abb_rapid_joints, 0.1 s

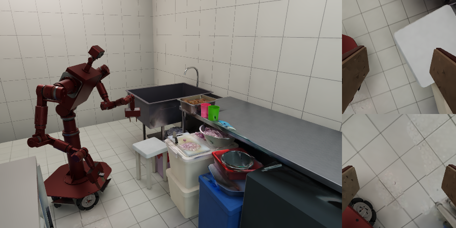R joints 118 -76 -86 -77 19 53 -9, 429 -398 -139, 33 2 -94, 0 -100 -3, 74. L joints 22 116 -59 -71 18 130 -136, 505 249 109, -10 36 -93, 96 27 0, 51. Base. Head 0 39. Camera 1100 -1707 908, -11 93 -34, 99 12 0
T_ROB_R: MoveAbsJ [117.9,-76.4,-86.0,-77.0,19.3,53.1,-8.9], vmax, fine, tool0;
T_ROB_R: g_MoveTo 73.9;
T_ROB_L: MoveAbsJ [21.9,115.7,-58.8,-71.0,17.8,129.7,-135.8], vmax, fine, tool0;
T_ROB_L: g_MoveTo 51.5;
Set_base [0.0,0.0,0.0];
Set_head [0.0,38.6];

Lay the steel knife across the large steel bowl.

T_ROB_L: g_MoveTo 50.6;
Set_base [8.8,-4.9,0.0];
